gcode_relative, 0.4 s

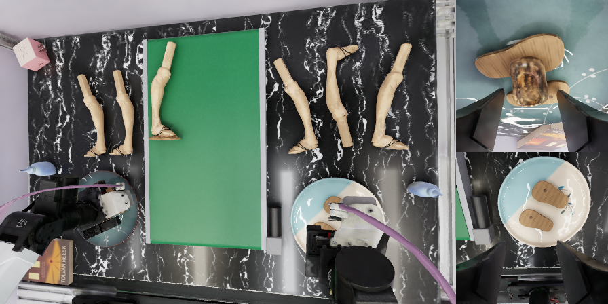R 283 -285 182, 42 0 -91, 0 -100 0, 62. L 290 299 33, -2 -2 -100, -91 -42 2, 66. Camera 453 -198 705, -1 20 -98, -1 -98 -20

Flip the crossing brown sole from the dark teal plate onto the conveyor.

T1 G91 G1 X0.0 Y0.0 Z0.0 A0.0 B0.0 C0.0 S62.5
T2 G91 G1 X0.0 Y0.0 Z0.0 A0.0 B0.0 C0.0 S0.0
